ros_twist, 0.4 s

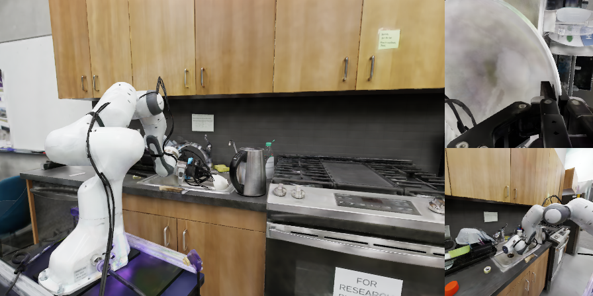R 703 17 160, 44 -87 -21, 12 -17 98, 6. Camera -374 -591 501, 88 45 -14, 46 -89 0

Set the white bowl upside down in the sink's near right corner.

twist: {linear: {x: -0.009, y: 0.019, z: -0.020}, angular: {x: 0.08, y: 0.04, z: -0.01}}
gripper: {position: 0.020}
